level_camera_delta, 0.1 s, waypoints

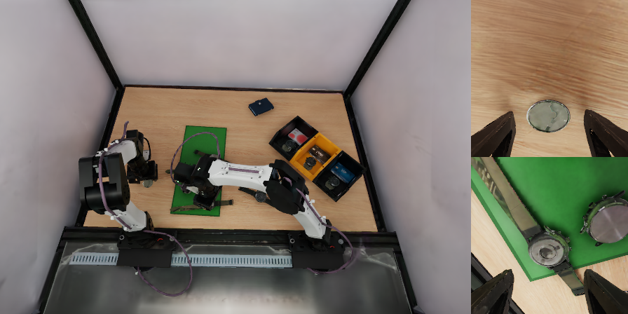R -68 916 339, 1 100 0, 38 0 92, 60. L -322 953 437, 0 100 -2, 98 0 18, 59. Camera 972, 3 87 50, 100 -3 0

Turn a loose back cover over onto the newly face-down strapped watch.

R500499500500501499501 L501508495499500500499
